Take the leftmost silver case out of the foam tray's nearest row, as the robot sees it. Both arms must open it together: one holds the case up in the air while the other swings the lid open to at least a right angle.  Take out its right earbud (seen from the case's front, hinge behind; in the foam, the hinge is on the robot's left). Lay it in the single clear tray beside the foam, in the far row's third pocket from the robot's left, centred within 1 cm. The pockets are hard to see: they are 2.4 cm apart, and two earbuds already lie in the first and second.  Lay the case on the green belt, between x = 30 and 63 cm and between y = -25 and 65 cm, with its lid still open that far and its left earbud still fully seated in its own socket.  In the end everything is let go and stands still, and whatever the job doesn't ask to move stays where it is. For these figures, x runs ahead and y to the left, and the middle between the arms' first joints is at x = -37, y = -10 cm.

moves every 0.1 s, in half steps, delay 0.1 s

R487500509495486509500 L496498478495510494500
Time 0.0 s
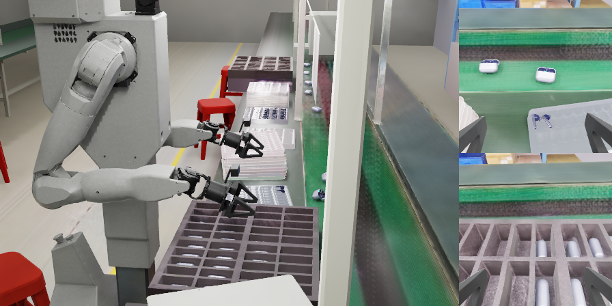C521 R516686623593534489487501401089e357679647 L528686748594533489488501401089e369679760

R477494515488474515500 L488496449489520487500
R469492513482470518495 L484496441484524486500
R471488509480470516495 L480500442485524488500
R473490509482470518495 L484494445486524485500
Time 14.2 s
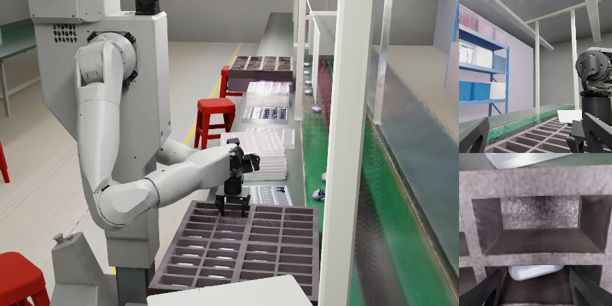C521 R498714659500599510598502481063e415668585 L513678704533446422408501461084e392684773

R502514502
R500508502e491510513
Re491508511
hold
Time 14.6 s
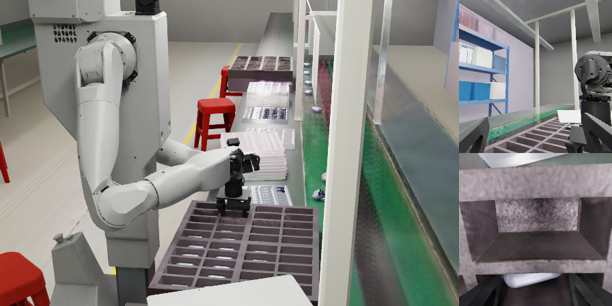C521 R499715659501599510598501481063e414670586 L513678704533446422408501461084e392684773

hold
hold
hold
R498504504
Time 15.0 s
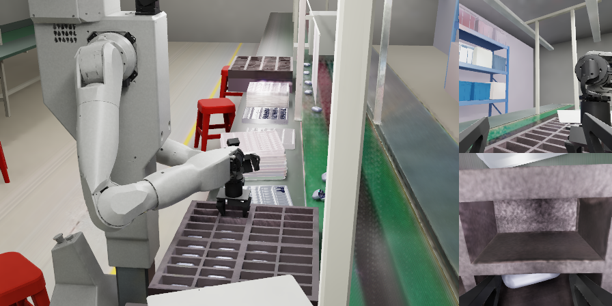C521 R499716659500599510598501481063e414670587 L513678704533446422408501461084e392684773

R497510506498498498500
R498510504
R496510502
R498506500e491508511
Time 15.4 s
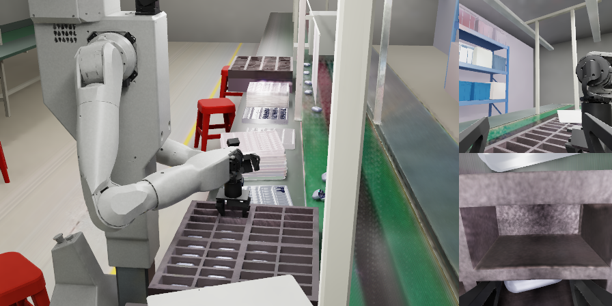C521 R498716660501600510598501482063e413671588 L513678704533446422408501461084e392684773

R498504500e493508511
R496504504
R498502502
hold
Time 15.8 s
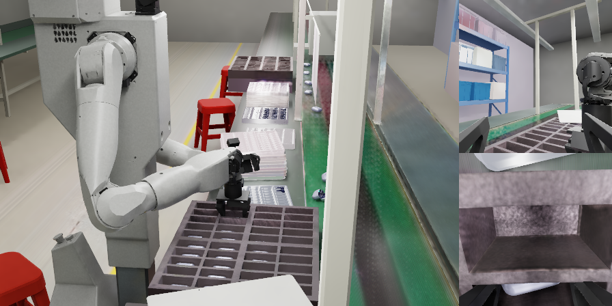C521 R499717660502600510598500482063e413671589 L513678704533446422408501461084e392684773

hold
hold
R500500500500500500495
R500500500500500500495
R500500500500500500494
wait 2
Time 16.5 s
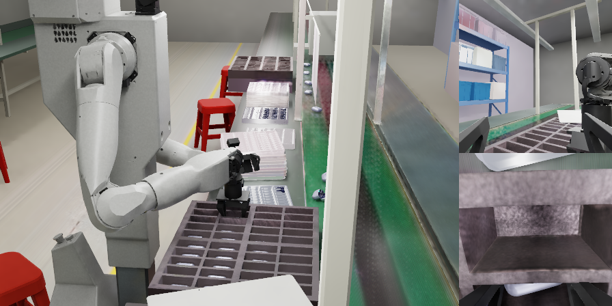C521 R499717660501600510598501482056e413671589 L513678704533446422408501461084e392684773

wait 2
R500500500500500500495
R500500500500500500495
R500500500500500500495
R500500500500500500506
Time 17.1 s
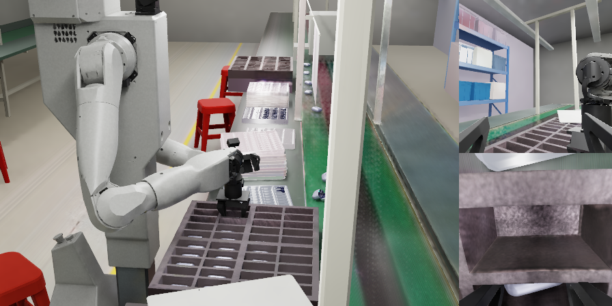C521 R499717660501600510598501482056e413671589 L513678704533446422408501461084e392684773

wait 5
R504484496
R505466493500500498500
R501454494
R502446496
R501444494
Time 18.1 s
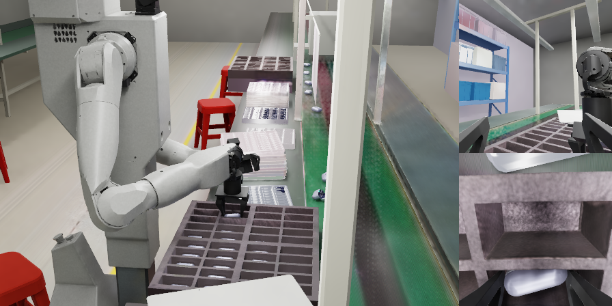C521 R498711660500599510598502482056e415670587 L513678704533446422408501461084e392684773

R501444492
R503464494
R506484495
R504496496
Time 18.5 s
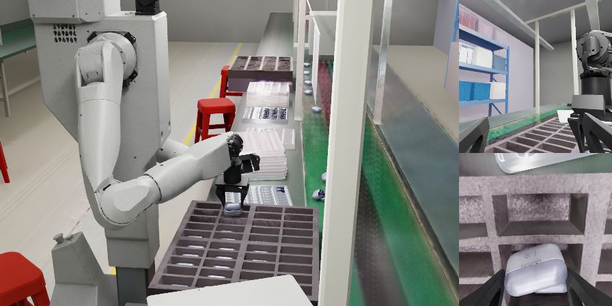C521 R498703659501600510598500482056e417667584 L513678704533446422408501461084e392684773

hold
hold
R501472494502494502500
R503444490504490502500
R517424488506486497500
